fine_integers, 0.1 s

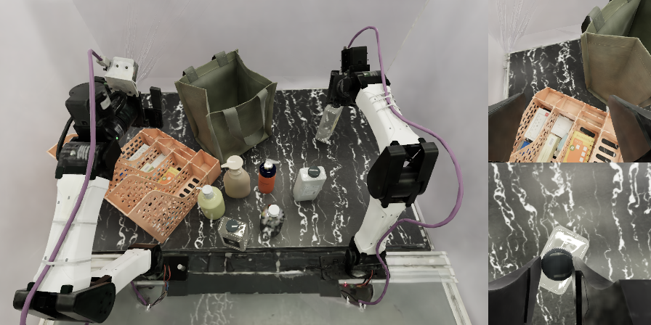R 500 -289 200, 68 -12 -72, -17 -98 0, 34. L 342 278 372, 96 -11 -24, -14 -98 -12, 90. Camera -125 10 846, 51 2 -86, 0 -100 -2
49977,-28923,20017,28476,-2474,11370,3350,34205,27779,37155,-24510,2954,-19243,9040

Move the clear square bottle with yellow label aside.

49324,-31272,27317,28048,-1946,12896,0,34206,27779,37165,-24507,2954,-19247,9040
